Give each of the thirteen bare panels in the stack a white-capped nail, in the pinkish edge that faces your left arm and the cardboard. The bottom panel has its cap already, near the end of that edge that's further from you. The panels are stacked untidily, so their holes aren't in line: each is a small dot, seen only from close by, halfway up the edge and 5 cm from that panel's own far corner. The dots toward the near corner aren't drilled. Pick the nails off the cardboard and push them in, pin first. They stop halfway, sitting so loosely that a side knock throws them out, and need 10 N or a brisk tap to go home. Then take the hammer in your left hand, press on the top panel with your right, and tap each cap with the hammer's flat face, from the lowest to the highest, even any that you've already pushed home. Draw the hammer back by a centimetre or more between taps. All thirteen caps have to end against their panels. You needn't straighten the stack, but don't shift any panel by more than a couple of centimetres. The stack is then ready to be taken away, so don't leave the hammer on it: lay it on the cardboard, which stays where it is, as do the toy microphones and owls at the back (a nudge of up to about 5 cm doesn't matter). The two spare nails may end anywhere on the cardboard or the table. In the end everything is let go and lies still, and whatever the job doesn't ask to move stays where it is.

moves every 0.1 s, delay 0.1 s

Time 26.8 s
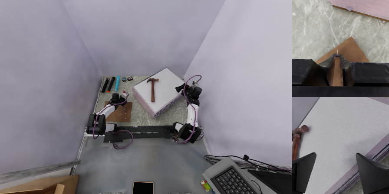C560 R591683380483533593586552497087 L454733367547564561579500438010

L487531490492496505500
L487529491493496505500
L487528491493496505500
L487528490493496505519
L487527490493496505519
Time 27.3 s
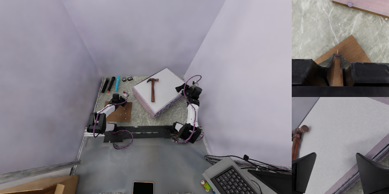C560 R591683380483533593586552497087 L453735367547564561579501439012

L487527489492496504516
L489524490493496504500
L492514494496497503500
L496505498
hold
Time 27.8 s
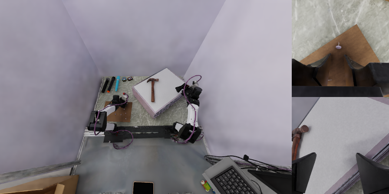C560 R591683380483533593586552497087 L450742364542570558581500442028

L500494500500500500500
L501489498498501499500
L500475496499501499500
L499462494500502499500
L497458503506501499500
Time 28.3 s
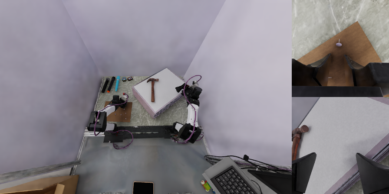C560 R591683380483533593586552497087 L449739363541572557581500442028

L496464510510500498500
L500493505504500498494
L505515499498501498494
L508520496496503498494
L508522492494503498500
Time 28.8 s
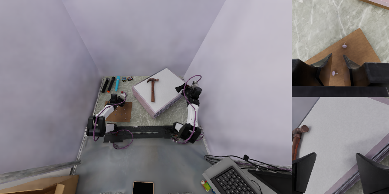C560 R591683380483533593586552497087 L447736364539569561582503443023

L507510496497502498500
L507501499
L507498500
L507498499
L507499498
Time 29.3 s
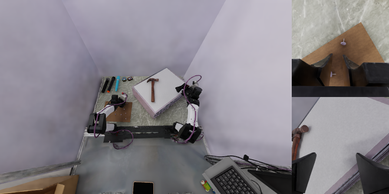C560 R591683380483533593586552497087 L447739364539570559582502443022

L507499498
L506499498
L505499499
L504499499
L502499499
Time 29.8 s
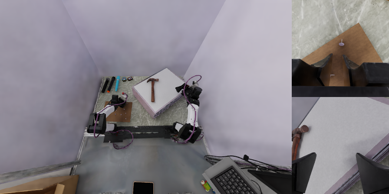C560 R591683380483533593586552497087 L449739363541570558581501442022

hold
hold
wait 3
L502491499500503500500
L505482498499507500500
L508475509503507500500
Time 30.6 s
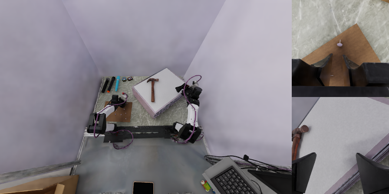C560 R591683380483533593586552497087 L450739362543570557581499441022

L510468524509507500500
L509485522507506501500
L509506512502505502500
L506517505498504502500
L504516502498503502500
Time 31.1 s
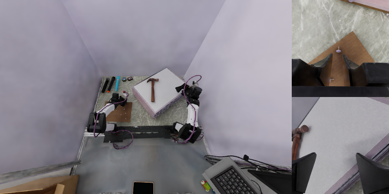C560 R591683380483533593586552497087 L453736366546569555577499437022

L502508502
L501503502
L501502502
L500502502
L500502501
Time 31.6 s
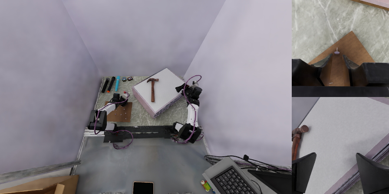C560 R591683380483533593586552497087 L453738366547569555577499436022

L500502501
L500502501
L499502501
L499501501
hold
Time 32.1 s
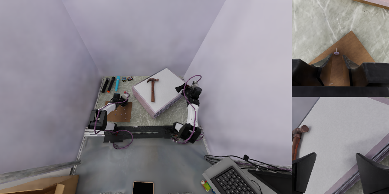C560 R591683380483533593586552497087 L453739366547570554576499435022

hold
hold
L499504502
L499509504
L500510504
L500510503
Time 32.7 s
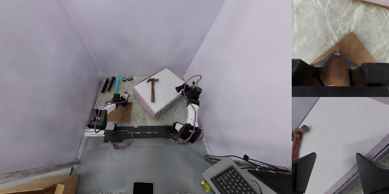C560 R591683380483533593586552497087 L453740367547570554576500435022

L500505502
L500502502
hold
hold
L500502498
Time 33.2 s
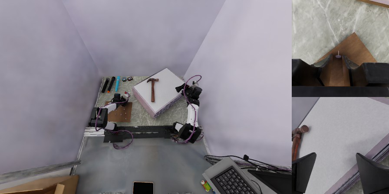C560 R591683380483533593586552497087 L454741368547569555576500435022

L500502498
L500502498
hold
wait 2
L500500500499499500494
L500500500499500500494
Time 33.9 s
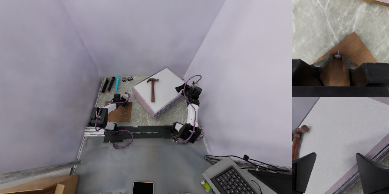C560 R591683380483533593586552497087 L453742368546570555576501435020

L500500500500500500489
L500499500500500500491
L500499500500500500492
L500499500500500500494
L500499500500500500495
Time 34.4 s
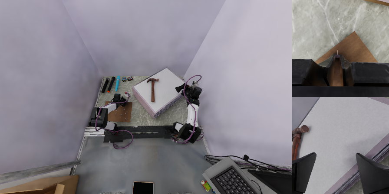C560 R591683380483533593586552497087 L453742368546570555576501435010

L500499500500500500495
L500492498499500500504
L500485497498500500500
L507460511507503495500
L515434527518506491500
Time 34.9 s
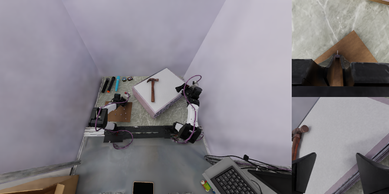C560 R591683380483533593586552497087 L453741366546571553576499435010

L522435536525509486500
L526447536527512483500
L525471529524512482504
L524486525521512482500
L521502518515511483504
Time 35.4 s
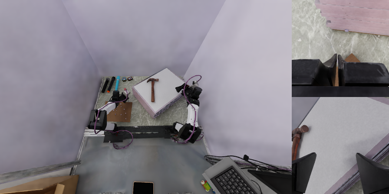C560 R591683380483533593586552497087 L461727377562548563569506428000

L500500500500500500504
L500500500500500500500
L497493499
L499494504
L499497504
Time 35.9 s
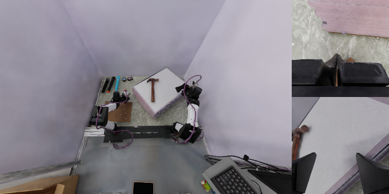C560 R591683380483533593586552497087 L462730377564546562568503427000

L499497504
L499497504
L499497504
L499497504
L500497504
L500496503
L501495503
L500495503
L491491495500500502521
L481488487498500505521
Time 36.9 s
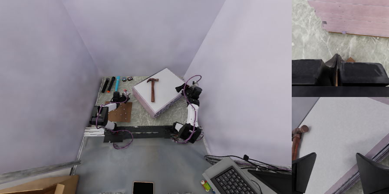C560 R591683380483533593586552497087 L462731377564546562568503427003

L467481476495498507518
L458477468493497508500
L451483459490497509500
L448494452486498510500
L440514444481495509500
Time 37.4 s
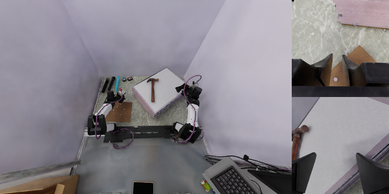C560 R591683380483533593586552497087 L444720372553551567573512433021

L436528440478493508500
L448536453482492505500
L465537470488493502500
L493537481491499499500
L509544482489501496500
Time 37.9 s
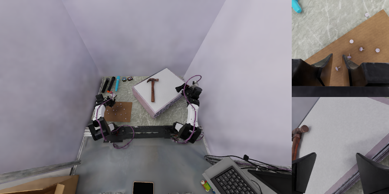C560 R591683380483533593586552497087 L423727362539565566581510442021

L514539482490502495500
L513529484491502496500
L510518487494501497500
L508513489495501498500
L507512488495500498500
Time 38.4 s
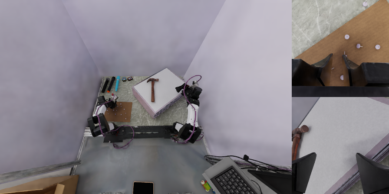C560 R591683380483533593586552497087 L424734360541567561580505440021

L507512488495500498500
L507513487495500497500
L507513486494500497500
L506511488495500498500
L504506492496500498500
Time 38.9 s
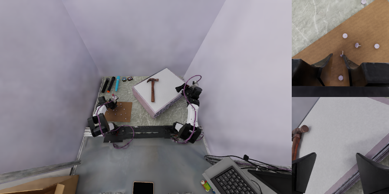C560 R591683380483533593586552497087 L425737358542568560580503440021

L503503495497500499500
L502502496
L501502496
L501501497
hold
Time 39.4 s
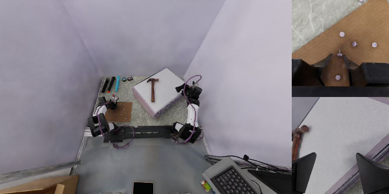C560 R591683380483533593586552497087 L426737357543569558580502440021

hold
hold
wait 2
L501506501
L502513501
L502514502
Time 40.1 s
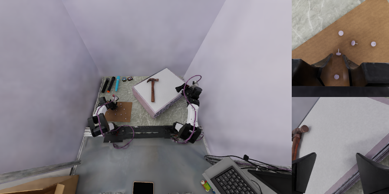C560 R591683380483533593586552497087 L427739356543570557580500440021

L500511505
L498502509504500501500
L497499509504500501500
L498499507503500501500
L499499505
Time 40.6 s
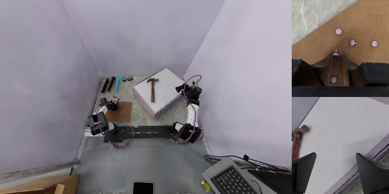C560 R591683380483533593586552497087 L427742355543570557580499440021

L499499505
L499499505
L499499504
L499499503
L499500502
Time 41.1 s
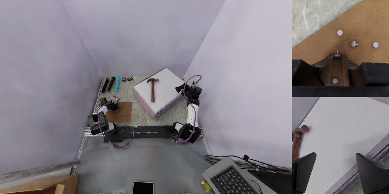C560 R591683380483533593586552497087 L427742357543569558580501440021

hold
hold
hold
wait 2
L500500499500500500494
L500500499500500500494
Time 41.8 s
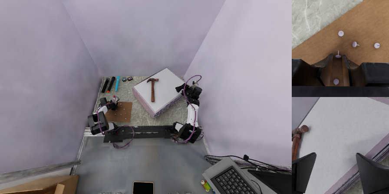C560 R591683380483533593586552497087 L427742357543569558580501440020

L500500499500500500489
L500500500500500500491
L500500500500500500492
L500500500500500500494
L500500500500500500495
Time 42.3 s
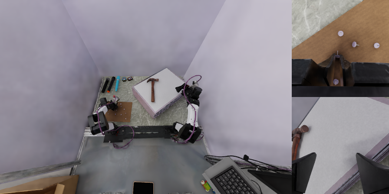C560 R591683380483533593586552497087 L427742357543569558580501440010

L500500500500500500495
L500493498499500500504
L501486497
L504466505502499498500
L507446516507499497500
L523433537517503494500
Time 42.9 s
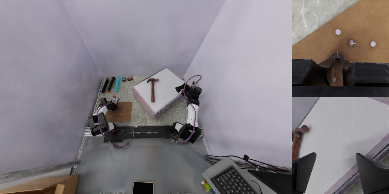C560 R591683380483533593586552497087 L428737356543569558580500440010

L541431550523507491500
L556451547522511487500
L559463545521512486500
L552475542520511486500
L547485537518510486500
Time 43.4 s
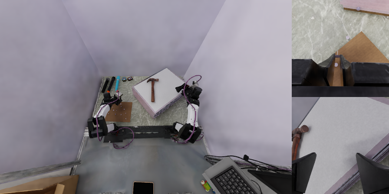C560 R591683380483533593586552497087 L445723371557551565572507431010

L542494531516509487500
L540496529516508487500
L539501527513507488500
L538507524511507489500
L533510518506506492500
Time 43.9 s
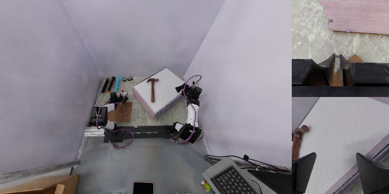C560 R591683380483533593586552497087 L460731378569538562566503425010

L527512511502505494500
L523502512502503496500
L521494517504502497500
L518488520505500498500
L514484524506499499500
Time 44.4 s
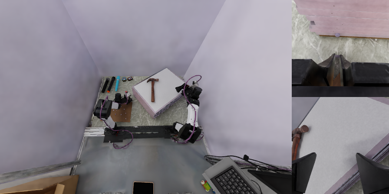C560 R591683380483533593586552497087 L469739379574538556562497421010

L509483523507498499500
L507485521506498499500
L505488518505498499500
L504488516505499499500
L503487516505499499500
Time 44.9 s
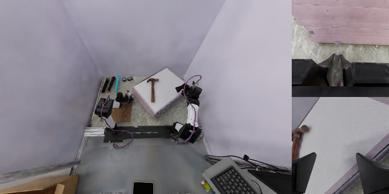C560 R591683380483533593586552497087 L472738381573537557562498422010

L503486515505499499500
L503487515505499499500
L502488514505499499500
L502489512504499499500
L501493507503499499500
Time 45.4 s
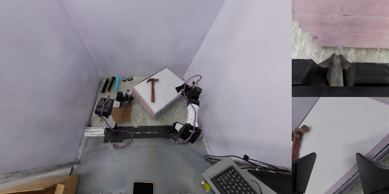C560 R591683380483533593586552497087 L472735384573535559562500422010

L501496503
hold
hold
hold
hold
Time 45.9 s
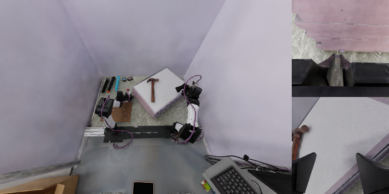C560 R591683380483533593586552497087 L472734385573534560563501422010

L502501500
L503502501
L503502502
L502501502
L501498503
L501497502
L501497502
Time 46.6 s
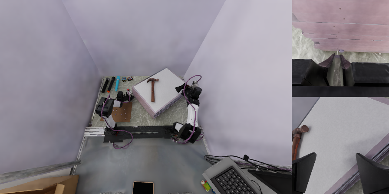C560 R591683380483533593586552497087 L473735386573534559563501422010

L500498501
L500498502
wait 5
L502500501
L503500503
L503500502
L503501502
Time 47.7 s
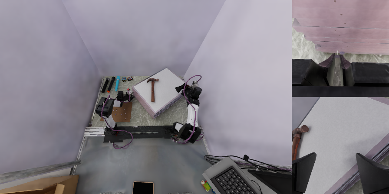C560 R591683380483533593586552497087 L474735386573534559563501422010

L502501501
hold
hold
hold
L505500503500500500490
L508500506
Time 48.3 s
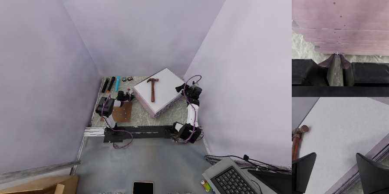C560 R591683380483533593586552497087 L474735387573534559563501422010

L510500508
L512500509
L511500509
L508500506
L508500506
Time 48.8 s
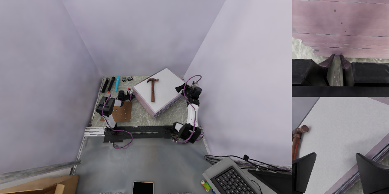C560 R591683380483533593586552497087 L476735388573534559563500422010

L508500506
L508500506
L508500506
L508500506
L508500506
L508500506
L508500506
L508500506
L508500506
L508500506
L506500505501501501514
L504500503501501501510
L504500503501501501509
L507500500
L505499497501503500500
L504497494501504500500
L493493482501507502500
L482489472501509503500
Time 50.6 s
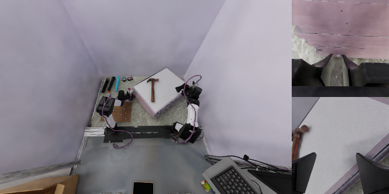C560 R591683380483533593586552497087 L475735388572534560564500423020

L470484464500511505500
L462483459498511506500
L464489458495512507500
L470498454492513508500
L474504454490514508500
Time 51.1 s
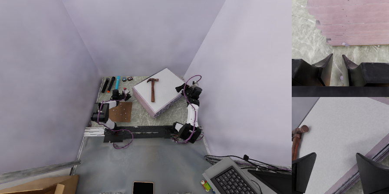C560 R591683380483533593586552497087 L462725381574537556558507419020

L475500458491514507500
L475497461493514507500
L476496460493514506500
L477498457493514506500
L478499455493515506500
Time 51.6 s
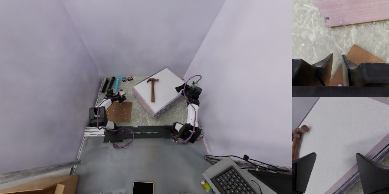C560 R591683380483533593586552497087 L450724373574549547549509413020

L477500453493516506500
L476500451494516506500
L472505447493518508500
L469511442492520509500
L462520437488519510500
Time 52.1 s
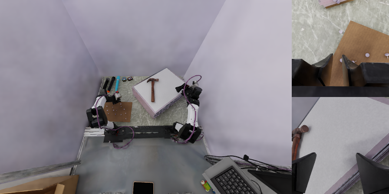C560 R591683380483533593586552497087 L436724364571560537535515408020

L456524433485518510500
L468527445487512506500
L483529459490508502500
L506526469492507497500
L520526471491505494500
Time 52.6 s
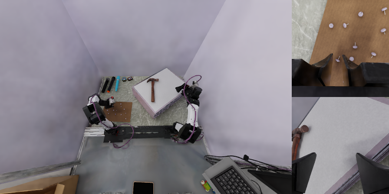C560 R591683380483533593586552497087 L420733353565571525525512404020

L523522472490504493500
L520515475491503493500
L516508479492502494500
L514505480493501494500
L514504480493501494500
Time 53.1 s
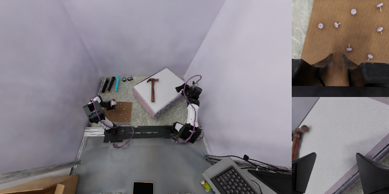C560 R591683380483533593586552497087 L422738351566571522523508403020

L515503480493501494500
L515503480493501494500
L515502479493501493500
L513501481493501494500
L510498486495501495500
